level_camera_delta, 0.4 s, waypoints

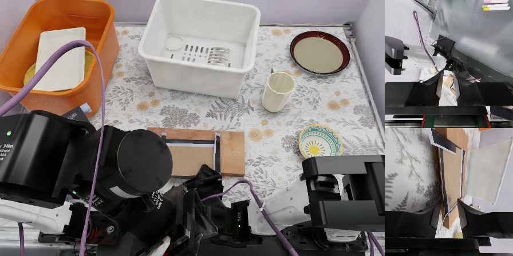R 18 737 262, -44 45 78, 5 -85 52, 40. L 9 428 61, 66 62 -42, -75 54 -38, 26. Camera 775, -1 88 48, 100 1 0

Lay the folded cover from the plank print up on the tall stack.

R500500500500500500499 L497486488497507496501
